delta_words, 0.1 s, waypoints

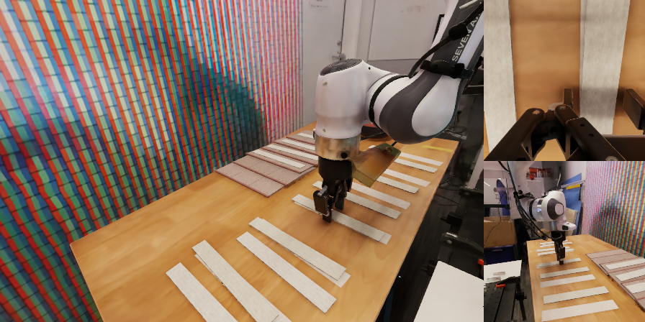R 193 383 472, 6 100 5, -74 7 -67, 50. Camera 396, -4 43 90, 100 9 0

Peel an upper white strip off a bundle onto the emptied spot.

R right 1 up 1 tipaway 0 close 41
